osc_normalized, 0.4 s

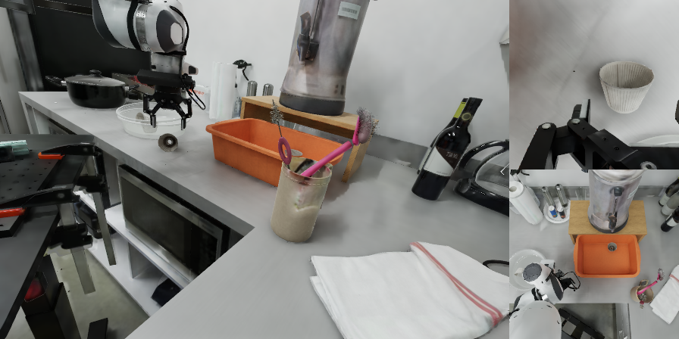R 393 244 72, 0 1 -100, -96 27 0, 82. Camera 318 -512 299, 43 80 -42, 90 -41 14

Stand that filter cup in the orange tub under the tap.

[-0.079, -0.067, 0.031, -0.019, 0.205, -0.388, -1.00]
